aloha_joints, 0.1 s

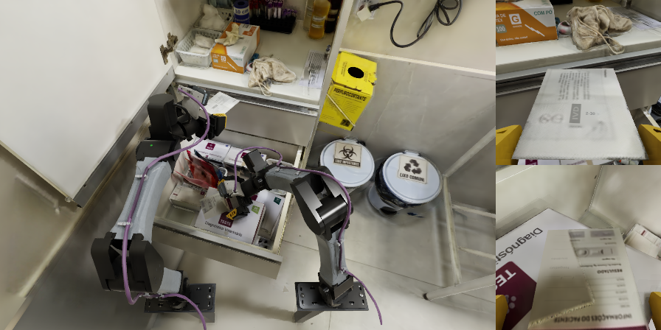R joints 31 116 70 -19 -53 -72, 295 100 -253, -19 82 -55, 93 34 17, 92. L joints -4 83 80 -15 29 9, 438 121 42, 80 -54 -28, -56 -83 0, 76. Camera -128 9 590, 56 1 -83, -1 -100 -2
[-0.063, 1.454, 1.398, -0.269, 0.506, 0.155, 0.81, 0.543, 2.027, 1.221, -0.333, -0.925, -1.257, 0.99]

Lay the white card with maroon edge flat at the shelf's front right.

[-0.061, 1.454, 1.397, -0.262, 0.511, 0.156, 0.78, 0.541, 2.028, 1.220, -0.310, -0.918, -1.250, 0.94]
